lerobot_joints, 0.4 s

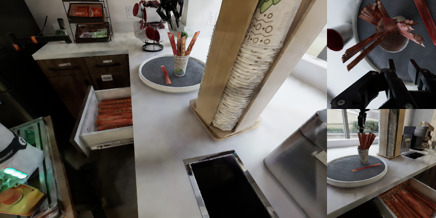R joints 1 30 8 -67 -18 114 -18, 785 42 275, 33 -17 -93, -44 84 -31, 24. Camera 282 -508 416, 46 57 -68, 79 -62 1
{"j1.pos": 0.8, "j2.pos": 29.9, "j3.pos": 8.5, "j4.pos": -66.7, "j5.pos": -18.4, "j6.pos": 113.9, "j7.pos": -17.6, "grip.pos": 28}

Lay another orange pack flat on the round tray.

{"j1.pos": -8.7, "j2.pos": 27.3, "j3.pos": 10.2, "j4.pos": -68.4, "j5.pos": -2.1, "j6.pos": 117.8, "j7.pos": -12.0, "grip.pos": 28}
